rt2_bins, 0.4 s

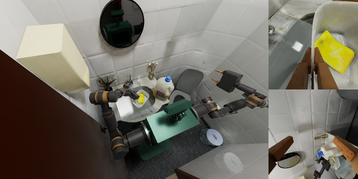R 184 -501 447, 93 0 -38, -38 5 -92, 72. L 423 88 99, 24 -57 -79, -89 -45 5, 3. Camera -57 300 1071, 48 -19 -86, -36 -93 0

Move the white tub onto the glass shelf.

0 128 128 128 128 128 128 0 109 143 120 132 137 100 255
